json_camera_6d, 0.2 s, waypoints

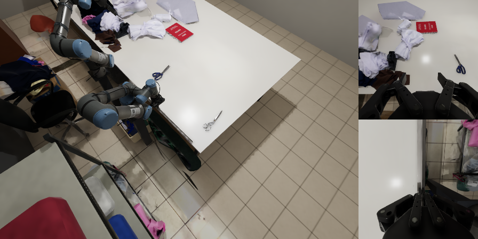R -195 -113 1473, 6 51 86, -72 61 -32, 3. L -570 -925 1415, 34 11 93, 67 67 -32, 88. Camera 1300, 2 -45 -89
{"right": {"position": [-0.195, -0.113, 1.473], "rotation": [0.689, 0.600, -0.408, -0.723, 0.614, -0.318], "gripper": 0.003}, "left": {"position": [-0.570, -0.925, 1.415], "rotation": [0.658, -0.736, -0.156, 0.671, 0.668, -0.322], "gripper": 0.088}}

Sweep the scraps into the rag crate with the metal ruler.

{"right": {"position": [-0.195, -0.116, 1.474], "rotation": [0.700, 0.589, -0.405, -0.711, 0.625, -0.321], "gripper": 0.000}, "left": {"position": [-0.570, -0.925, 1.415], "rotation": [0.658, -0.736, -0.156, 0.671, 0.668, -0.322], "gripper": 0.088}}
